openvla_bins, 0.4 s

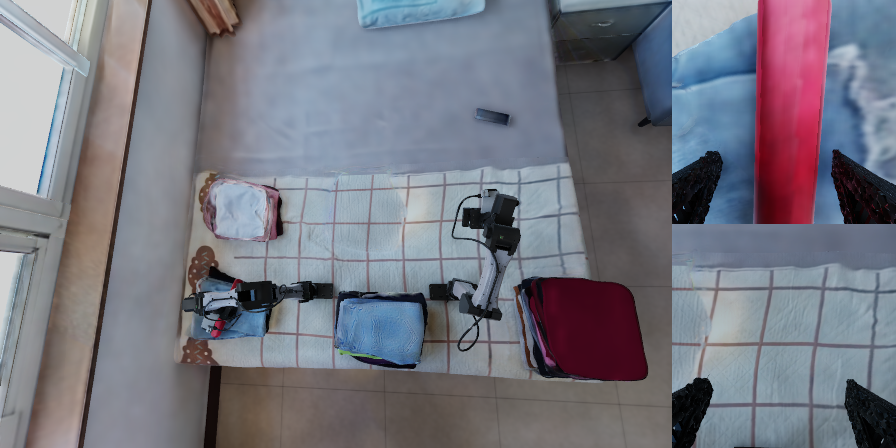R 502 -41 1106, 12 -31 94, 99 -2 -13, 94. L -483 393 1382, 4 51 86, -92 -31 22, 81. Camera 1459, -14 -21 -97

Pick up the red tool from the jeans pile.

128 128 128 128 128 128 255 129 128 127 128 127 127 217
